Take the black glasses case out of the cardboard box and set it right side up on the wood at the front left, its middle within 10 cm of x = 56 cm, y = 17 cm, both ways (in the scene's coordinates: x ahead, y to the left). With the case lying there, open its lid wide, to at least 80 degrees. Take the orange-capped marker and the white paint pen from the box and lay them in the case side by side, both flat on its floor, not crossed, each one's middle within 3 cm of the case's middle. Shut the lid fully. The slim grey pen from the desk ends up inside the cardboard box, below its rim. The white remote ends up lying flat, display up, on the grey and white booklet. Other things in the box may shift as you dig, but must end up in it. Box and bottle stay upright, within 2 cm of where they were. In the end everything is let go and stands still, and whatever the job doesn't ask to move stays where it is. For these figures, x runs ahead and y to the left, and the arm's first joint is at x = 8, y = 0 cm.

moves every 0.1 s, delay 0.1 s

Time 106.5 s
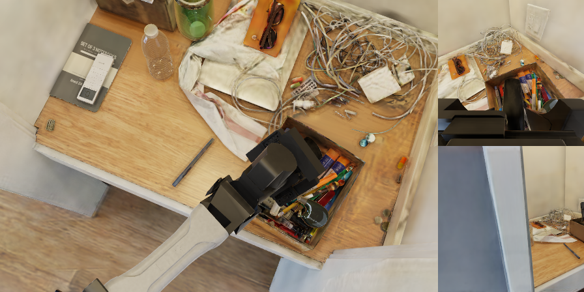C575 R539722294559565548557508418073

R500506497499500503500
R498505497
R497502499
R498501501
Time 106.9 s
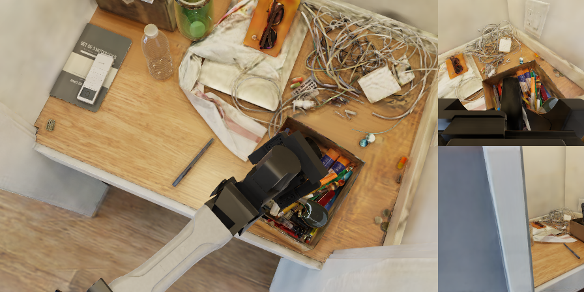C575 R539724293557567547556509418073

hold
hold
R504506504
R507512507500500501500
R507512507
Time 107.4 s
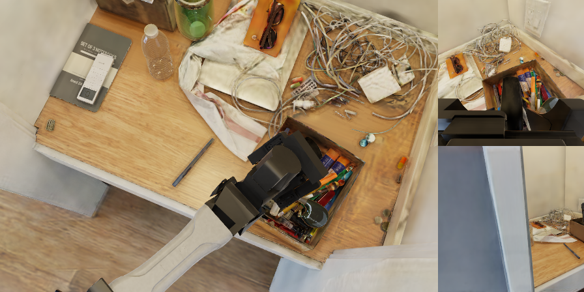C575 R539724293557567547556510418073

R507514506
R505512504499500502500
R507508506
R506505504
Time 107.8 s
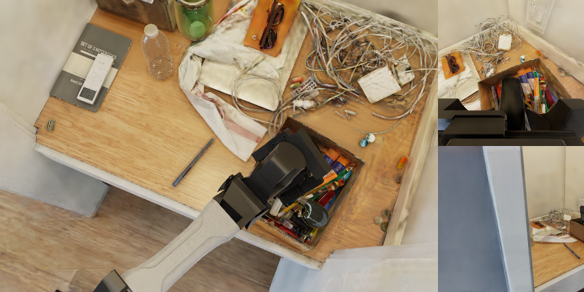C575 R542729296556568547556510418073

R504505501500500501500
R503506501
R504506501
R504507501
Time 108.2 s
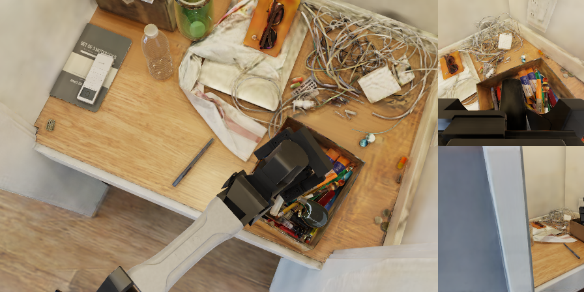C575 R542731297555569547556510418073

R504508500
R504507500
R504503500
R504502500
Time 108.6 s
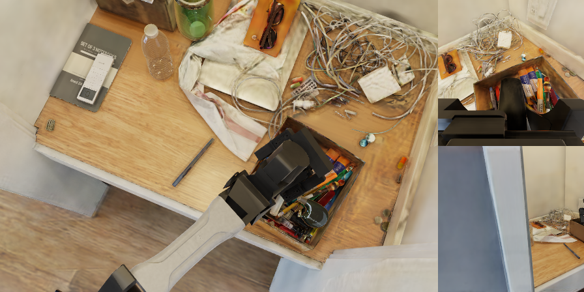C575 R543733297555569547556511418073

R503501501
R503501501
R503501501
R503501501
R503500501
R502500501
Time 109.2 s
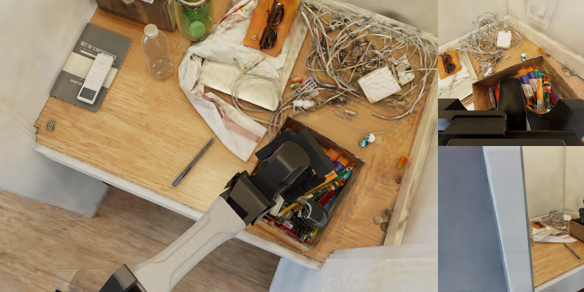C575 R543734297555570546556511418073

R502499501
R501498501
R501499501
R501498501
R501498501
hold
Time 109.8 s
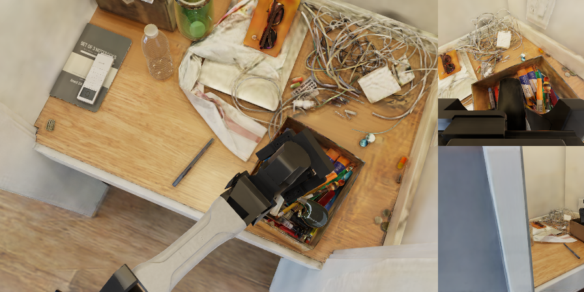C575 R544734297555569547556511418073

hold
hold
hold
hold
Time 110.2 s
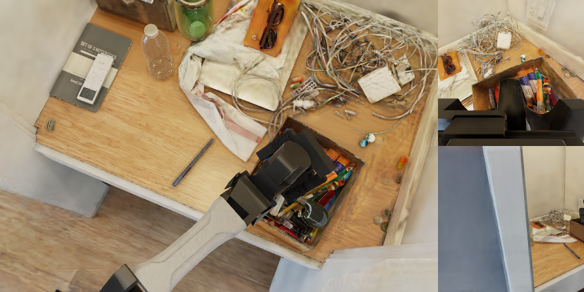C575 R544733297556569547556511418073

R499501500500500501472
R499501500500500501472
R499501500500500500484
R500500499500500500486
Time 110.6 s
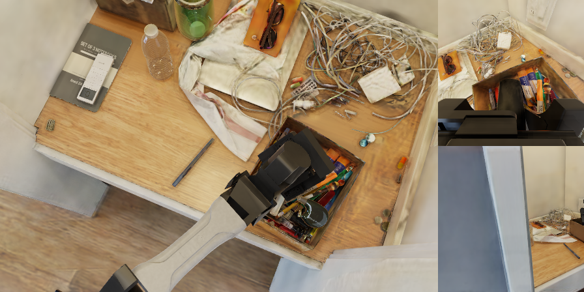C575 R544733297555569547556511418060

R500501499500500500486
R499501499500500500486
R503488501501500498490
R505476503502500496490
R502460503504498494490
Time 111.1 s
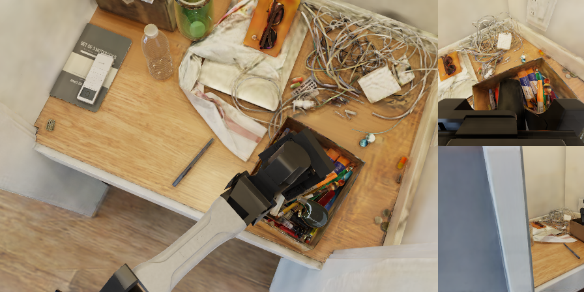C575 R544733297556568548556511418060

R500445504506496492490
R493434504506491489490
R488420505507486487490
R492421506508488487490
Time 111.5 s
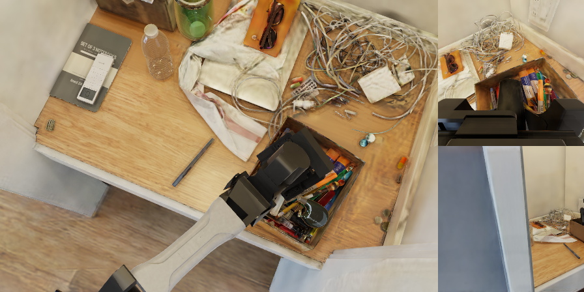C575 R542732297554568549559511420060

R499427509509491487490
R488436510508488487490
R476445510506484488490
R463451512505481489490
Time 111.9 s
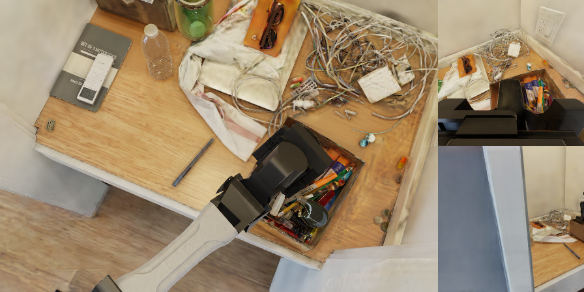C575 R538722297551564557568510427060

R459449519506480488490
R460447525508481487490
R459451527508480487490
R455459527507479489490
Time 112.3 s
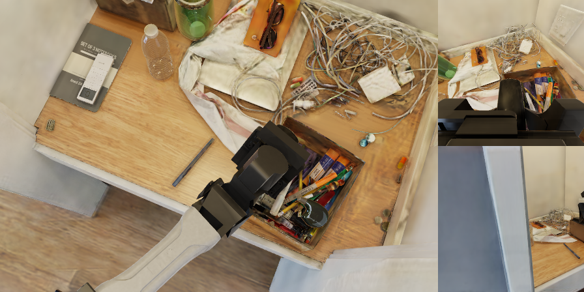C575 R528720299545563563577508437060

R454466525506480490490
R470465518507485491490
R472466516507486490490
R471466517508485490490
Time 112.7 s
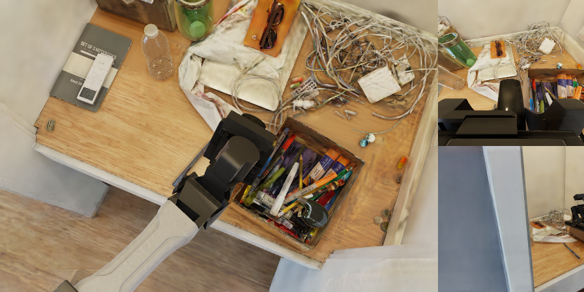C575 R514723304533564570587507452060

R464468518508483489490
R458470522508481489490
R456472524508480490490
R458474523509480490490
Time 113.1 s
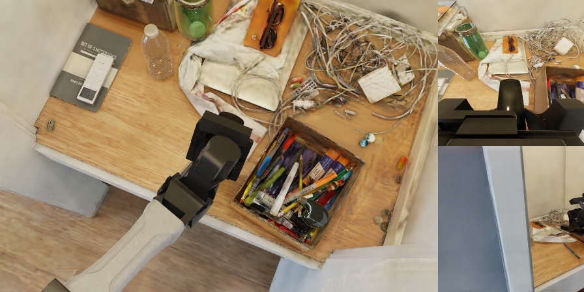C575 R503727306524564573593506465060

R461476521509481490490
R463478519509482490490
R463478520509482491490
R474472519510486491490
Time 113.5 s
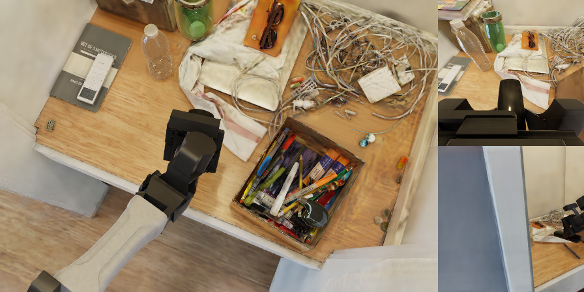C575 R489733309511564576598505482060

R473473518509487492490
R472476518509487493490
R466482517508486493490
R473479516508488494490
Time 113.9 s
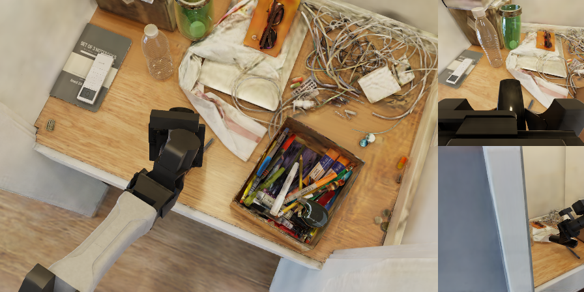C575 R478737312502564577600504495060

R471482516507488495490
R472485516507487495490
R473489514506488495490
R471495514505487496490
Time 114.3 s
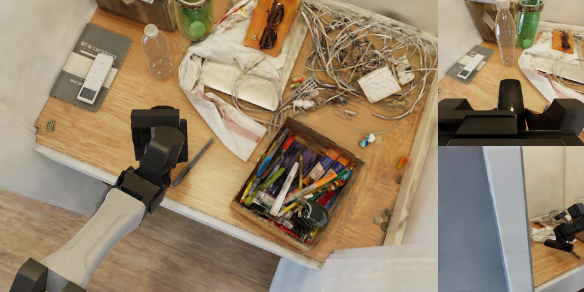C575 R470739314495563577600503504060

R473498514505488497490
R477499514505488497490
R483501511504491497490
R486505510503491497490
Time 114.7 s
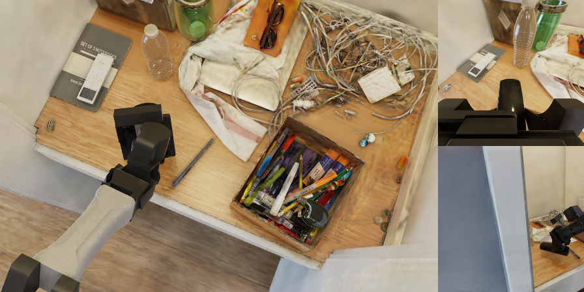C575 R462741316487562577599502515060

R489507508503491497490
R490507508503490498490
R490505508504491498490
R490502509504491498490
